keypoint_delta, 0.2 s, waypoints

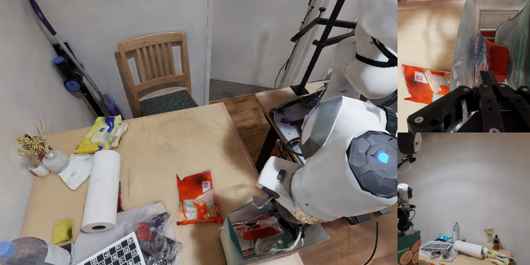R 187 528 176, -2 98 17, 22 17 -96, 3. Camera 788, 0 77 64, 100 0 0

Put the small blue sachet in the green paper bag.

R500511493499503488497500496
